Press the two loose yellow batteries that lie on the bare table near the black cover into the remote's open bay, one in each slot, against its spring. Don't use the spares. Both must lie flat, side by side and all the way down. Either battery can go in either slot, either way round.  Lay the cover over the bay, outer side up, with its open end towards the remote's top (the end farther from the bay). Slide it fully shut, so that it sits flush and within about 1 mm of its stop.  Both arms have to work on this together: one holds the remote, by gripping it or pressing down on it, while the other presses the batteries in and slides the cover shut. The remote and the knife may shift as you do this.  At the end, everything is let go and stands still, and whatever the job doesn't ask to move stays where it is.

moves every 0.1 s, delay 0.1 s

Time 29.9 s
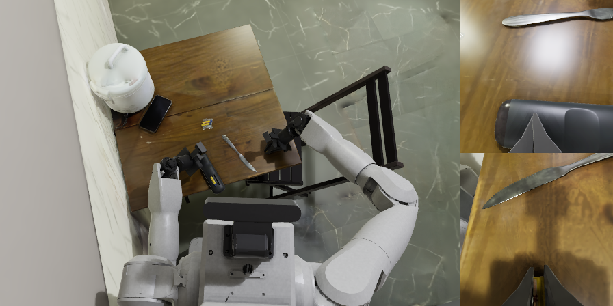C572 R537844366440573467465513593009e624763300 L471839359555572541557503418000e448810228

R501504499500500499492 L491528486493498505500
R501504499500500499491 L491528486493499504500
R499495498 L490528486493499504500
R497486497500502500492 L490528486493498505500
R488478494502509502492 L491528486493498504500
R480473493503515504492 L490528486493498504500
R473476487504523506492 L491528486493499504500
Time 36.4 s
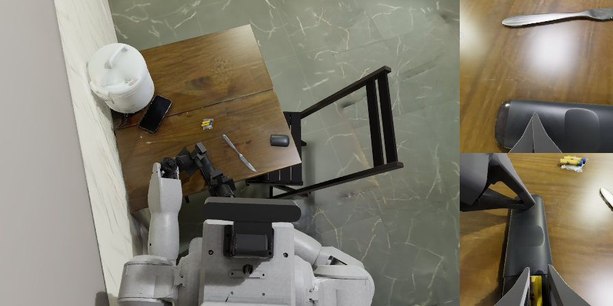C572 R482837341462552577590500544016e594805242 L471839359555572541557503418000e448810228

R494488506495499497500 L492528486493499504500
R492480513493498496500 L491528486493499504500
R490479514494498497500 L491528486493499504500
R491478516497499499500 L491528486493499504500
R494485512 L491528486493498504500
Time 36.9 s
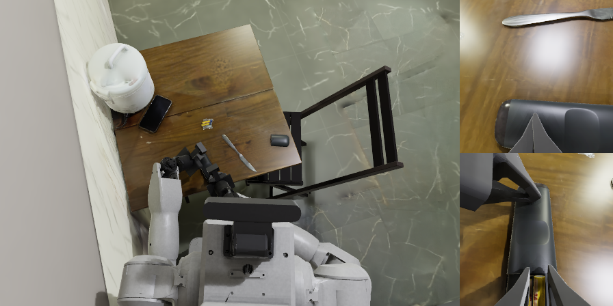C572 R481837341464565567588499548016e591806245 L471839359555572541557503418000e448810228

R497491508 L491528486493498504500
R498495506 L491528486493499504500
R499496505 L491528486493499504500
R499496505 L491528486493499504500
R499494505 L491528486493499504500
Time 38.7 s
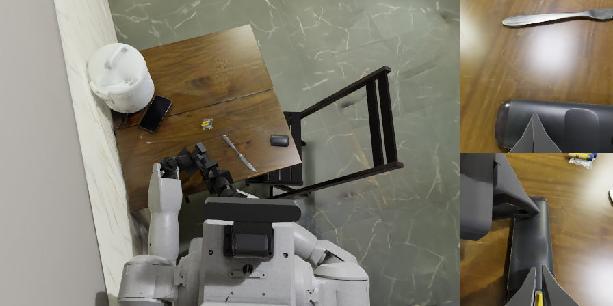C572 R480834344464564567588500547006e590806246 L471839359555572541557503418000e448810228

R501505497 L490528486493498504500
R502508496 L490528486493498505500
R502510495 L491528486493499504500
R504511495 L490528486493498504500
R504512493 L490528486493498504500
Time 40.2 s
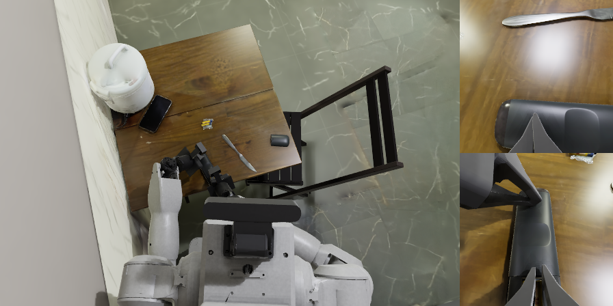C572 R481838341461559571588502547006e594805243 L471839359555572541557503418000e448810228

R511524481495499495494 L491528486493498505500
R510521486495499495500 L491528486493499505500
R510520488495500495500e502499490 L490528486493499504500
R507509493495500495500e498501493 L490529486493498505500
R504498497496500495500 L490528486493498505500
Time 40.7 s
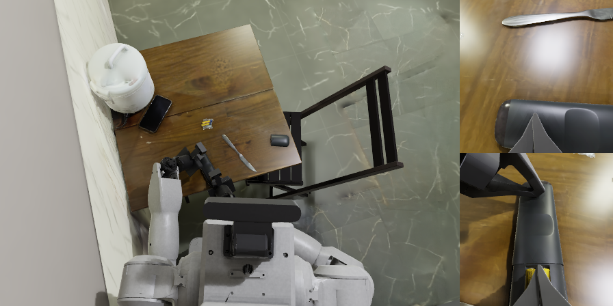C572 R482839338461560570588502548000e594805241 L471839359555572541557503418000e448810228

R505488500496500497500 L490528486494498504500
R505478504 L490528486493499504500
R517474509497500504514 L492528485493499504500
R529478509494500506514 L491528486493499505500
R535487509494501505520 L490528486493499505500
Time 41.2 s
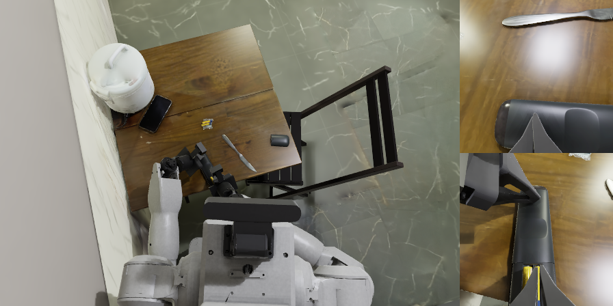C572 R485831339460564565587506548007e595805241 L471839359555572541557503418000e448810228

R530494506495501503510 L490528486493498505500
R512500497496499502505e516493503 L490528486493498504500
R503501496e509496504 L490528486493498504500
R499500498 L490528486493498505500
R500498502 L491528486493499504500
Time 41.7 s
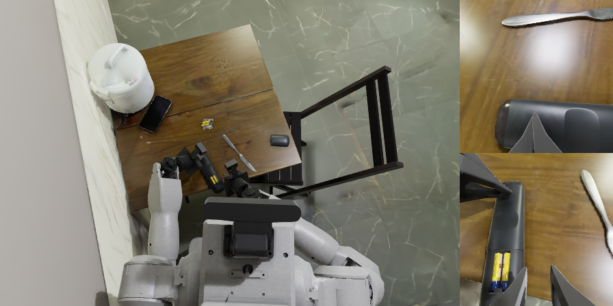C572 R495830340458567561587512548021e605801241 L471839359555572541557503418000e448810228

R500498501 L490528486493498504500
L491528486493498505500
L491528486493499504500
L490528486493499504500
L490528486493498505500
R515501510500492499500 L491528486493499505500
R529501520501485498500 L490528486493498504500
R552502536503479494500e567454551 L490528486493498504500
R565504545504476492500e571441557 L490528486493499505500
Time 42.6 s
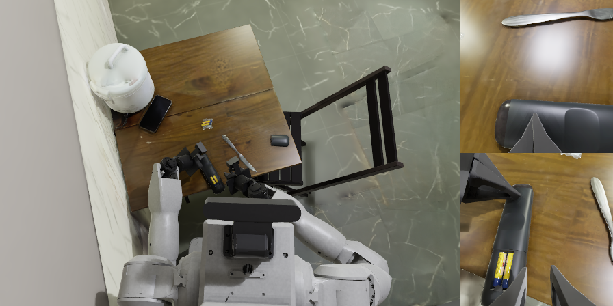C572 R498828342448566554580514559021e612796247 L471839359555572541557503418000e448810228

R566505545503471493500e567434557 L491528486493499504500
R574505548503468493500e562430555 L490528486493498504500
R579505552503468492515e552432550 L491528486493498505500
R570503545503474493515e540445539 L491528486493499504500
R574503547503474492508e533448537 L490528486493498504500
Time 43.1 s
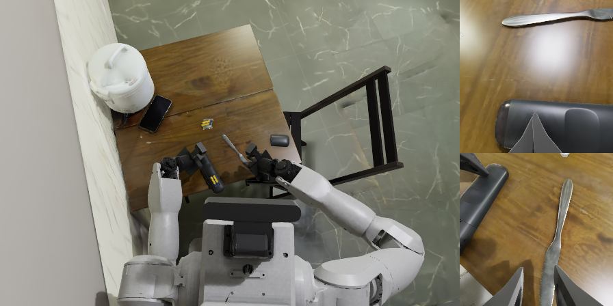C572 R516830354436568537557508582031e632778264 L471839359555572541557503418000e448810228

R561503538503481493500e523461527 L491528486493498505500
R563504540502480494519e516466527 L491528486493499504500
R563506543502479494519 L490528486493499504500
R561507545503481494530 L491528486494498505500
R557506543503482495521 L491528486493499505500
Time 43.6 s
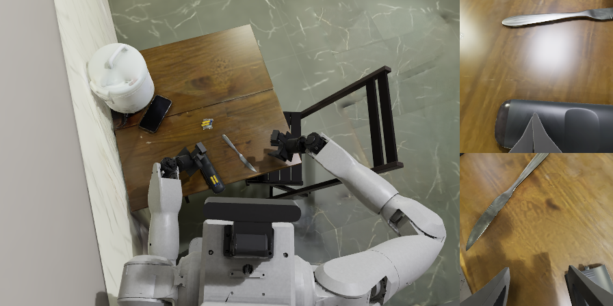C572 R543833369432572514524503597057e640763276 L471839359555572541557503418000e448810228

R540503531502487497515 L491528486493499504500
R523503521501492498506 L490528486493498504500
R507502507500495499500 L490528486493498505500
R500505499 L491528486493499505500
R500504497 L490528486493499504500
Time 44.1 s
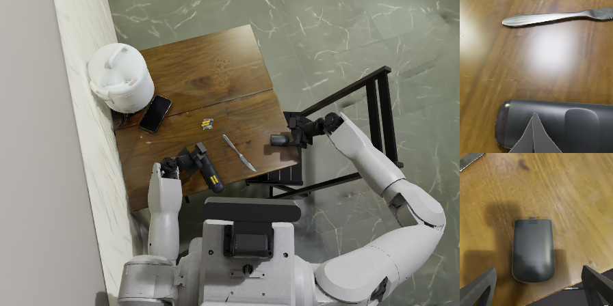C572 R559833381433574505507500600076e639759285 L471839359555572541557503418000e448809228

R501503498 L490528486493498504500
R501503498 L490528486493498504500
R500503498 L491528486493499504500
R500502498 L492528486493499504500
L491528486493499504500
L491528486493499504500
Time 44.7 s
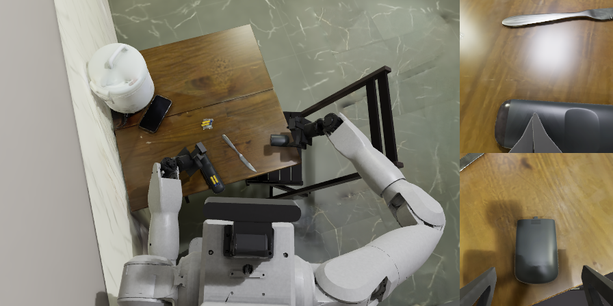C572 R559834380434575504506500600076e639759285 L471839359555572541557503418000e448809228

L491528486493499504500
R493505499 L491528486493499505500
R486510499 L491528486493499504500
R480514499500499501500 L490528486493498504500
R479516498 L490528486493498505500
R486515499 L491528486493499504500
R492513500 L490528486493499504500
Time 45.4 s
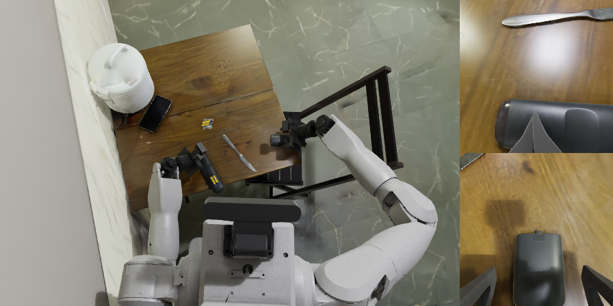C572 R552839380433574503505500600076e635762287 L471839359555572541557503418000e448809228

R498511501 L491528486493499504500
R501510501 L491528486493499504500
R502509500 L491528486493499504500
R502507500 L491528486493499504500
R500504500500500500465 L491528486493499504500
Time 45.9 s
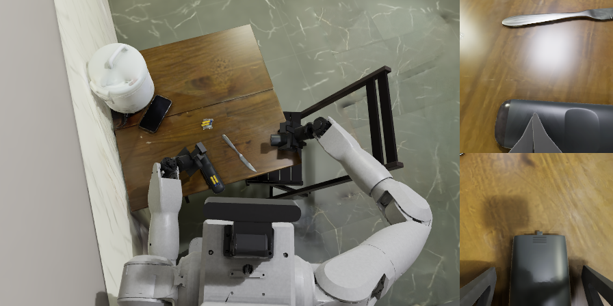C572 R551844380433574503505500600077e633765287 L471839359555572541557503418000e448809228

R500503500500500500465 L491528486493499504500
R500503502501501499479 L491528486493499504500
R500503503501501499490 L491528486493499505500
R501503503501501499490 L491528486493499505500
R501503502501501499490 L490528486493498504500
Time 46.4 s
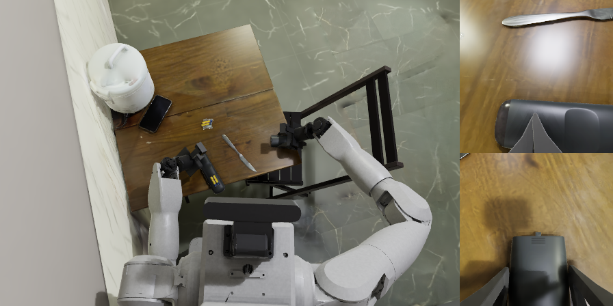C572 R551844379433574502504501600053e633765287 L471839359555572541557503418000e448809228

R499494502 L490528486493498504500
R498484501501502500490 L491528486493499504500
R488478492501507500490 L491528486493499504500
R479477484501511500490 L491528486493499504500
R467481472500517501490 L491528486493499504500
R457490459499521501490 L491528486493499504500
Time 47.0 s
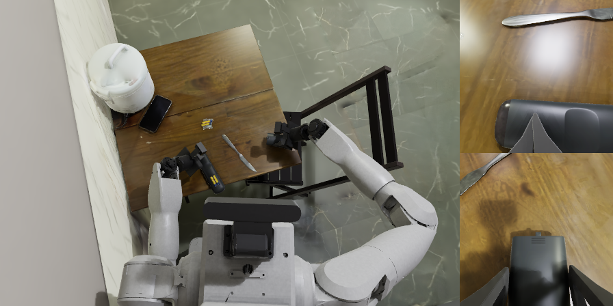C572 R544835378435575513518498598053e636764283 L471839359555572541557503418000e448809228

R453496450498521501490 L491528486493499504500
R468501462497511501490 L491528486493499504500
R467497466498513501490 L491528486493499504500
R462492471500521500490 L491528486493499504500
R448488457500523502490 L491528486493499504500
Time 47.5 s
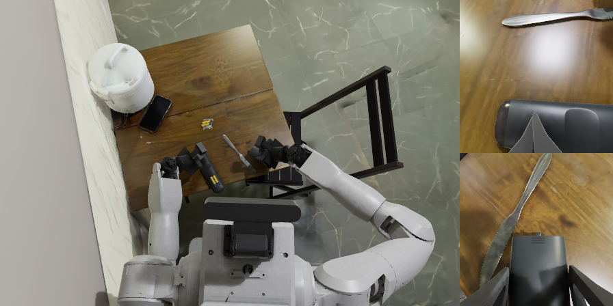C572 R528833363443575533548498588053e635773271 L471839359555572541557503418000e448809228

R436499441497522503490e460551462 L491528486493499504500
R432504435496523502490e448557456 L491528486493499504500
R432502438498524502490e437559452 L491528486493499504500
R431498441499525502490e427558448 L491528486493499504500
R436500445498523502490e426550448 L491528486493499504500
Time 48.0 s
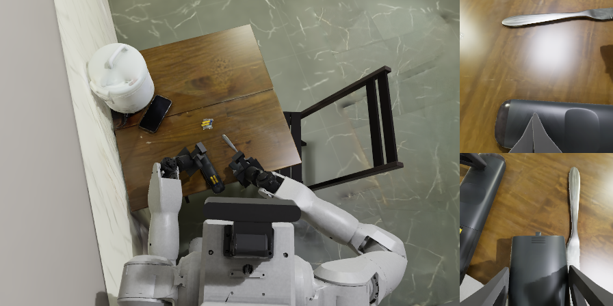C572 R505832346456574551574497568053e619790258 L471839359555572541557503418000e448809228

R440502448498522502490e424544445 L491528486493499504500
R453506458498517502490e439532455 L491528486493499504500
R465510466498512502490e455521464 L491528486493499504500
R479510480498505502490e475511478 L491528486493499504500
R494508494 L491528486493499504500
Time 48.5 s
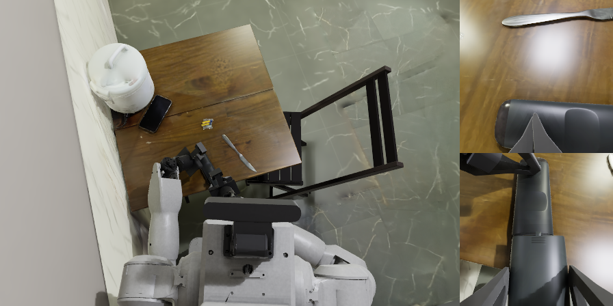C572 R485834330467574558587500549053e596804243 L471839359555572541557503418000e448809228

R507504507 L491528486493499504500
R506500507 L491528486493499504500
R503500503 L491528486493499504500
R503500502 L491528486493499504500
R503500502 L491528486493499504500
R503500502 L491528486493499504500
R502500502 L491528486493498504500
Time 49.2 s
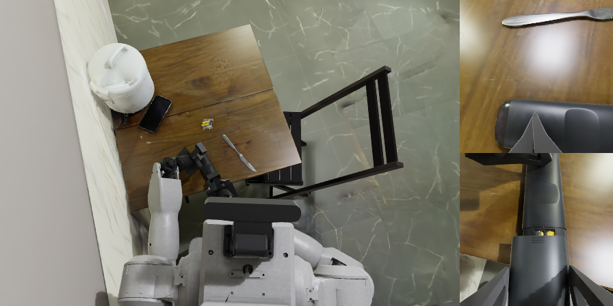C572 R485836329467574558587500549053e594805241 L471839359555572541557503418000e448809228

R501500502 L491528486493499504500
L491528486493499504500
L491528486493499504500
R502504500499501500490 L491528486493499504500
R503508501498501499490 L491528486493499504500
R503511499 L491528486493499504500
R501512498 L491528486493499504500
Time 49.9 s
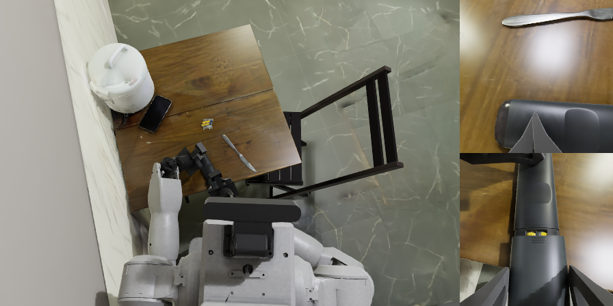C572 R486837331469575558588499547053e594805241 L471839359555572541557503418000e448809228

R500511497 L491528486493499504500
R499512497 L491528486493499504500
R499509499 L491528486493499504500
R499506502 L491528486493499504500
R498504504 L491528486493499504500
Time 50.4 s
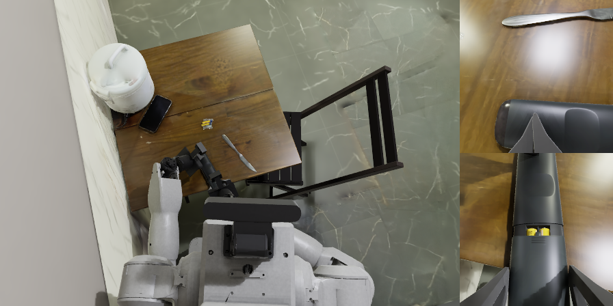C572 R486841330468575558588501547053e595805241 L471839359555572541557503418000e448809228

R497504505 L491528486493499504500
R498504506 L491528486493499504500
R498504506 L491529486493499504500
R498504505 L491528486493499504500
R499504505 L491528486493499504500
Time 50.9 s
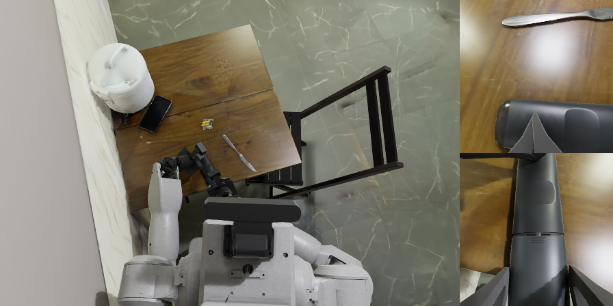C572 R484841333468575558588501548053e593805243 L471839359555572541557503418000e448810228

R500504502 L491528486493498505500
R501504502 L491528486493498504500
R500504502 L490528486493498504500
R501504502 L491528486493499505500
R501504502 L492528486493499504500
R500504502 L490528486493498504500
R501504502 L490528486493498505500
R501504502 L491528486493499505500
R500504501 L490528486493499504500
R500504502498500500490 L490528486493498504500
R500504503 L490528486493498505500
R500504504 L492528486493499504500
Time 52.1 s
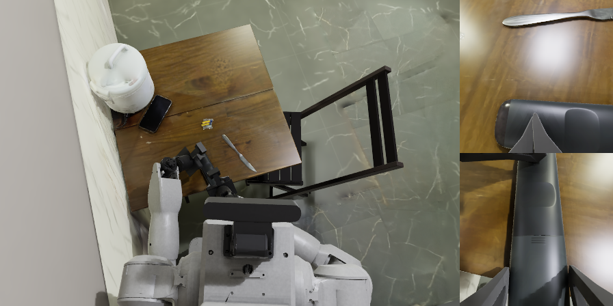C572 R484841333468576557588501548053e593805243 L471839359555572541557503418000e448810228

R501504504499500501490 L490528486493499504500
R501504504 L491528486493499504500
R501504503 L491528485493499504500
R500504503 L491528485493499504500
R500504503 L492528485493499504500
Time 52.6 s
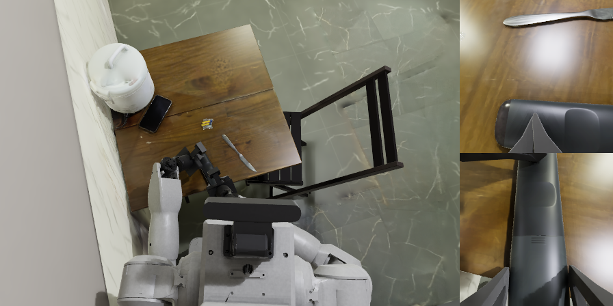C572 R484841333468576556588502548053e593805244 L471839359555572541557504418000e448810229

R500504503 L492528485493499504500
R500504503 L491528486493499504500
R501504503 L491528485493499504500
R501504503 L491528485493499504500
R500504503499501500522 L491528485493499504500
R500504503499501500522 L491528485493499504500
R501503502500500500515 L491528485493499504500
R498499498 L492528485493499504500
R498498498 L492528485493499504500
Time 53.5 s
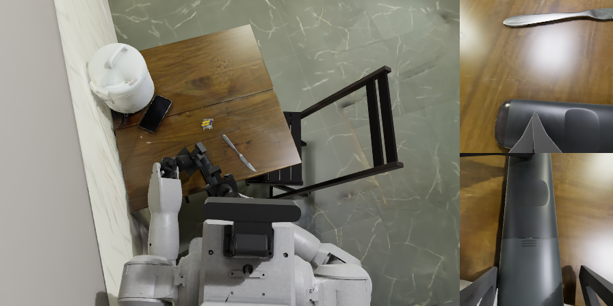C572 R485842335468576556588502547072e592806244 L471839359555572541557504418000e448810229

R498499498 L491528485493499504500
R499500498 L491528485493499504500
R499493498 L494520490493499504500
R500485498 L496512494493499504500
R501476496 L497503498494499504500
R504473494 L500494502496499504500
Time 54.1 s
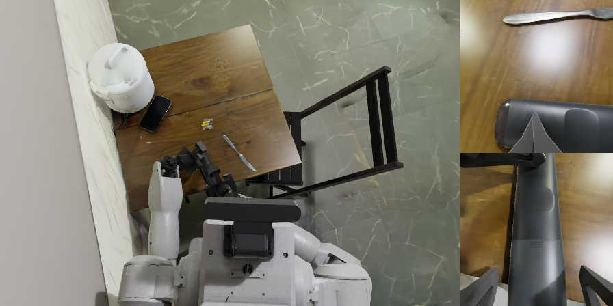C572 R484838334467576556588502548073e592805244 L471839359554575539558502418000e447810230

R506472489 L500484507497500502516
R503484491e505499499 L500485507499500501516e498501510
R501496496e508497509 L499492504501500500513e500500505
R502503501e510496516 L500497502e501500501
R508489500 L502488506
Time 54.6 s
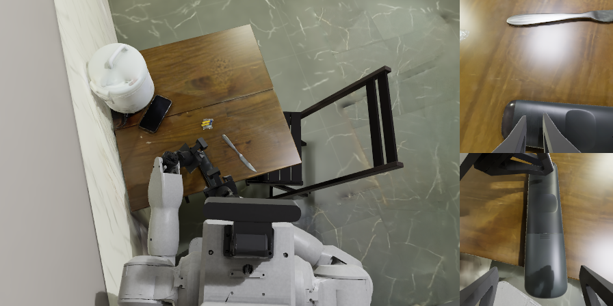C572 R484829329466576555587504549073e594805243 L471836360551578537558500419015e446810233

R507489499e508497506 L503488505500501500515e499501508
R502494497e508496510 L501493503500501500515e500500505
R502497496 L501490507500501500509
R505496501e507496510 L502493504e501500507
R504497503e508495514 L501495504e501500504
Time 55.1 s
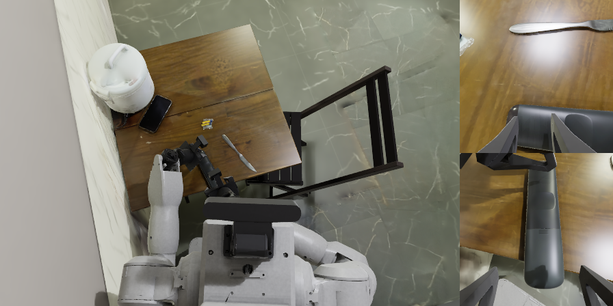C572 R486826328467576556587503548073e598803247 L471832361552578536558499419029e446810235

R501499503e509494518 Le501500500
R503495501 L501493504
R504495501 L501493504
R502497501 L501497502
hold
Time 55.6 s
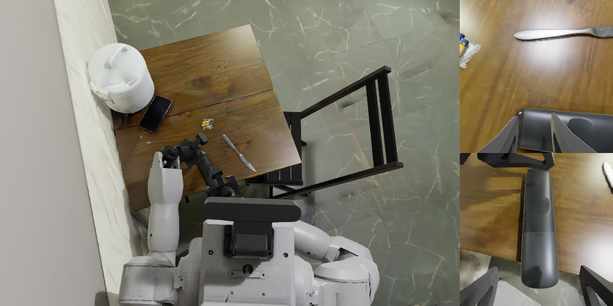C572 R486824329467575557588502548073e601802252 L472830363552578536558499419029e446810237

hold
hold
hold
hold
hold
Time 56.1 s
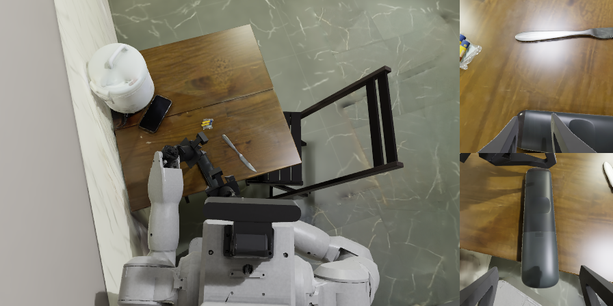C572 R486824328467575557588502548073e601802252 L472830363552578536558499419029e446810238

hold
hold
hold
hold
hold
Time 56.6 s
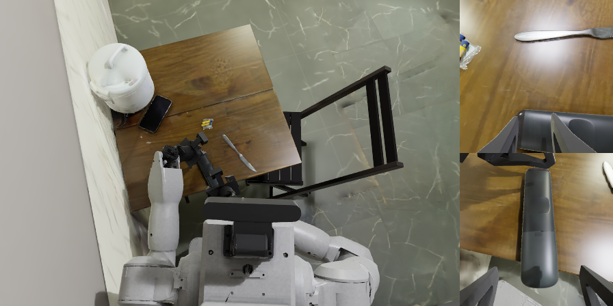C572 R487824329467576557588502548073e601802252 L472830363552578536558499419029e446810238

hold
hold
hold
hold
hold
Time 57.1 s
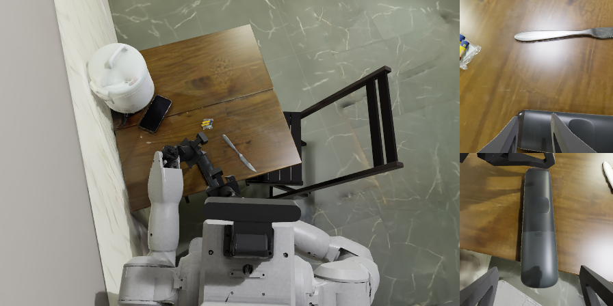C572 R487824329467576557588502548073e601802252 L472830363552578536558499419029e446810238

done
